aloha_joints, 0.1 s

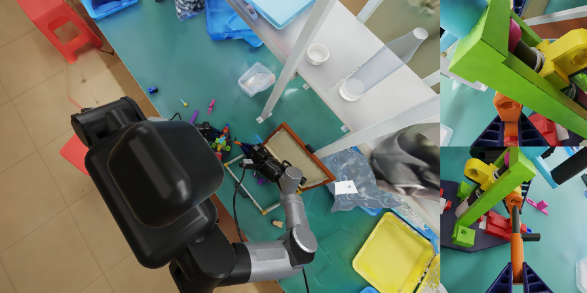R joints -59 -45 83 -71 -160 45 103, 330 20 97, -18 89 -41, 58 43 69, 11. L joints 21 35 -30 -105 0 -13 125, 293 118 66, 77 -57 -28, -57 -43 -70, 14. Camera 118 -109 1044, 13 19 -97, 81 -58 0
[0.368, 0.616, -0.525, -1.829, 0.008, -0.226, 2.179, 0.13, -1.026, -0.785, 1.454, -1.234, -2.786, 0.791, 1.793, 0.11]

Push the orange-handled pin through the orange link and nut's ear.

[0.371, 0.622, -0.528, -1.840, 0.011, -0.214, 2.173, 0.00, -1.026, -0.785, 1.455, -1.234, -2.786, 0.790, 1.792, 0.00]
